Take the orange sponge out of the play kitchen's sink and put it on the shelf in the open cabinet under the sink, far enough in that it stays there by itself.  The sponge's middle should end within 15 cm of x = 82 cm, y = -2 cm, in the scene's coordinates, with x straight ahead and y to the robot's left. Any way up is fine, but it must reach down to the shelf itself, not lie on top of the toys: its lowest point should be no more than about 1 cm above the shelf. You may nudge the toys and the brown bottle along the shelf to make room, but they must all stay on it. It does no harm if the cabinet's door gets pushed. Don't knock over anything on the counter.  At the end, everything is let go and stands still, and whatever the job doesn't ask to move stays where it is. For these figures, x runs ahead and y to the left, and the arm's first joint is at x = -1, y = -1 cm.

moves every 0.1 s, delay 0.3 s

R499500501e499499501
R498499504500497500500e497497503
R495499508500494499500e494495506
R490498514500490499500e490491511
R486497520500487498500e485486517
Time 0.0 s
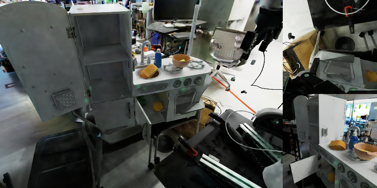C536 R600561389510598514412516456084e643492270

R481497526500483498500e479482523
R478497532499480498500e474479529
R474498537498477498500e470476535
R471499542498475498500e467475541
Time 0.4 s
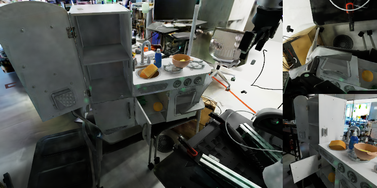C536 R598561391510598517416517448084e642490271

R467502546498472497500e465475546
R463505550498470497500e464476551
R459508552498468498500e464478556
R456511555498466499500e465481560
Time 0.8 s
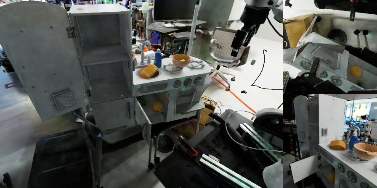C536 R591561400509598520431520430084e636485279

R453515556498464499500e466484564
R451518558499463500500e467488567
R448521558499463501500e469492570
R447524558500462502500e472497572
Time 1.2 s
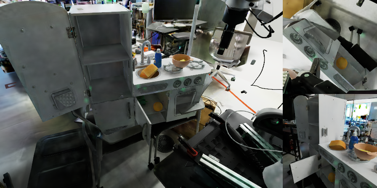C536 R579563413505597522458522412084e628480292

R446527558501462503500e475501573
R445529557502463504500e477506573
R445530555502464505500e480510573
R446530553503465506500e483514572
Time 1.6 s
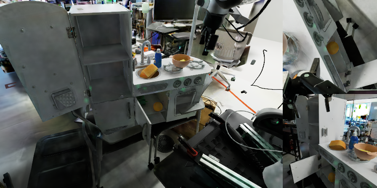C536 R565570427497597523494523403084e620477309

R447530552504466507500e486518570
R449529550505468508500e489521567
R452528548506470509500e493524564
R456526547507472510500e496526561
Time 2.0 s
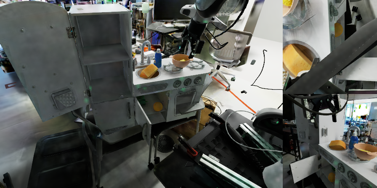C536 R551579441485596523529526408084e615479327

R459524544508475510500e498527557
R462522542508477510500e499528552
R466519539508480510500e501528547
R470516536507483509500e502527542
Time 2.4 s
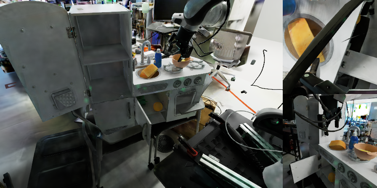C536 R538588452472594522553534422084e612485344

R474514532507485509500e502525537
R477511529507488508500e503523532
R481508525506490507500e503520527
R484505521505492506500e503517521
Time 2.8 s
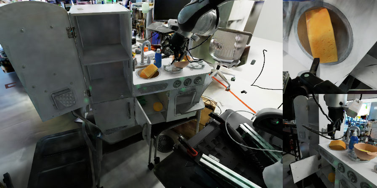C536 R530595461462590522565543437084e612491356

R488502516504495505500e502513516
R491499512502497504500e501509511
R493497509501498504500
R494496507501498503500
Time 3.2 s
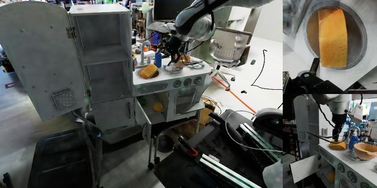C536 R527599466456587523568549446084e613496362

R494496506501499503500
R495497506501499503500
R496498505
R498500504
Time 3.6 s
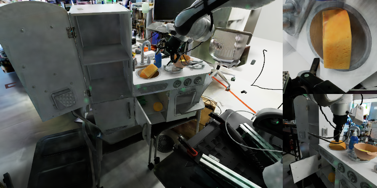C536 R526599467454586523568551447084e613497364

R499501503
hold
hold
hold
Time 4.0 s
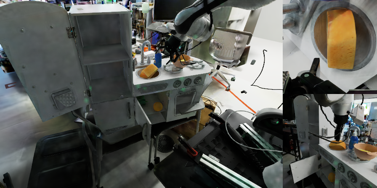C536 R525598469452585523568552448084e613498364

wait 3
R492511504499499499490
R483522508498498499490
R479527511498498499492
R477537513498498498500
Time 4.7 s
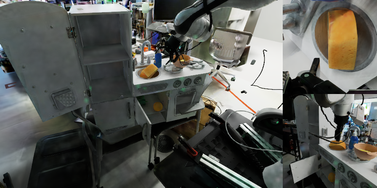C536 R524599469452584524567553448083e613499365

R478542515499498497500
R482537514
R483534514
R485530514
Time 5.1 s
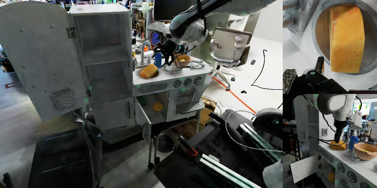C536 R518605470450584521568553449074e611504370

R488522512
R491517511501502498500
R495510509501502498500
R498506507501502497500
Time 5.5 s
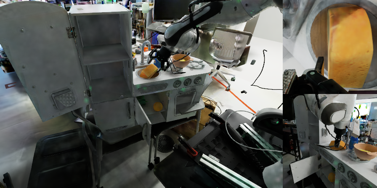C536 R513615472450585519569552449074e607511375

R500503506501502497460
R500502505501502497460
R500502504501502497460
R501503503501502497460
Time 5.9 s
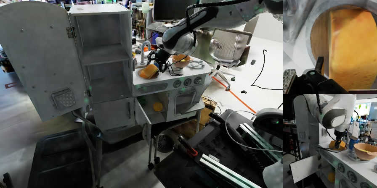C536 R511618474450584519568552449073e605515377

R501503502500502497460
R501504501500501498460
R502503500500501499460
R502503500500500499460
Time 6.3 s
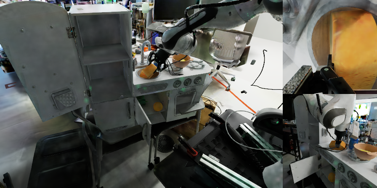C536 R511618475451585520569552449049e604515377

R502503500
R502503499
R502503499
R502502499
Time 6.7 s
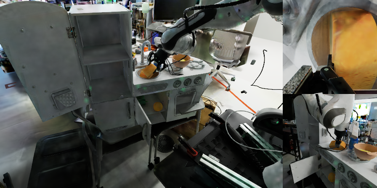C536 R511618475452585521569551449049e604515377

R501493497
R500484496
R498468493
R496453490
R495439486
R494432482
R496438480
R497448479497499500490
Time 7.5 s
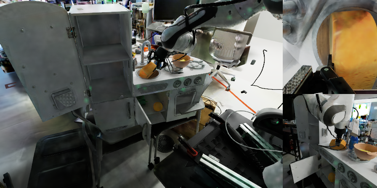C536 R510613476452585523569552449049e604513375

R500466481497499500490
R501480482497499500490
R501489484497499500490
R501492485497499500490
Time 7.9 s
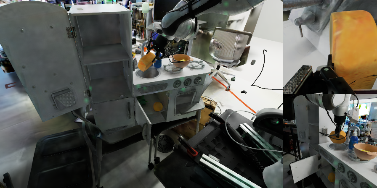C536 R509597475453585524569552449049e604506370

R500492486497499501490
R500490487497499501490
R500490488497499501490
R501491491
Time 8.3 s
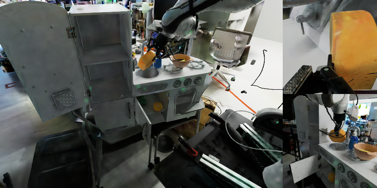C536 R509596474453585523569552449049e604505369

R501494494
R501498497
hold
R500503501
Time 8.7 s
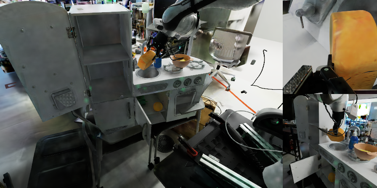C536 R509594471453586521569551448049e605503368

R499502502
R498501503
R498501503
R498501503
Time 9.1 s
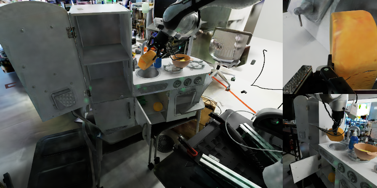C536 R509593470453586520569550448049e605502367

R498501503
R498501503
R498501503
R501501492503499497490
R504500481506499494490
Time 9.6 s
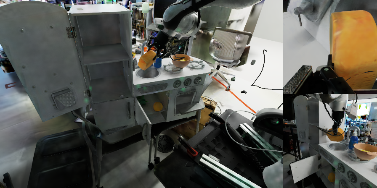C536 R509594470453586520569550448049e605502367

R508500467509498490490
R513498457513498486490
R517496454513500485490
R521494451514501484490
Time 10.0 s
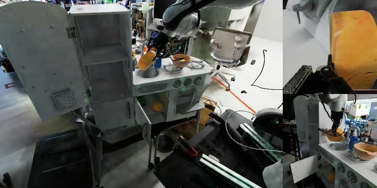C536 R509594468454586520571550450049e605501366

R524492450514501485490
R525492451514501485490
R525494449514501486490
R524496449515500486490
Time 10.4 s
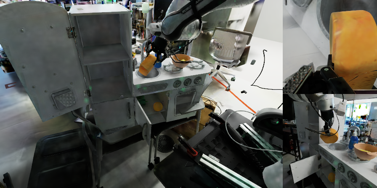C536 R509596456465589528580544459049e602494356

R522497452514500488490
R520502453514498489490
R519507454515496489490
R517508462513496491490
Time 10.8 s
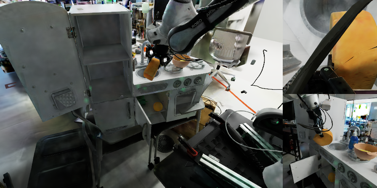C536 R514596442480590539588534467049e601488344

R515516465512494492490
R514522468513492491490
R513520474511493492490
R510527478510492493490
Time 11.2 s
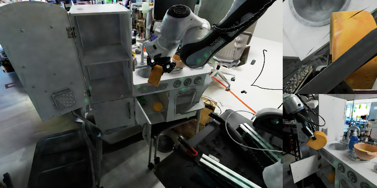C536 R517599430489586550594526477049e601485337

R508532483510490493490
R506533487509491494490
R504540490508490494490
R501544493508488494490
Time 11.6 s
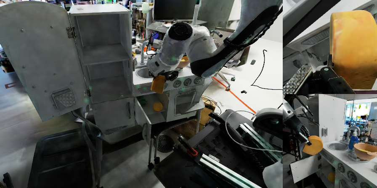C536 R520607423491581558598518489049e599485336

R500545495508488495490
R498548498508487495490
R495549499508486495490
R494549500507486496490
